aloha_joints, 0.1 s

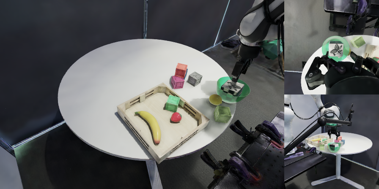R joints -1 12 -26 -141 4 146 -33, 405 -218 144, -11 -1 -99, -10 100 0, 88. Camera 222 490 608, 56 -44 -71, -61 -79 1
[-0.014, 0.207, -0.448, -2.454, 0.064, 2.551, -0.582, 1.00]

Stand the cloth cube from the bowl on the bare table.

[-0.027, 0.297, -0.424, -2.404, 0.105, 2.580, -0.628, 1.00]
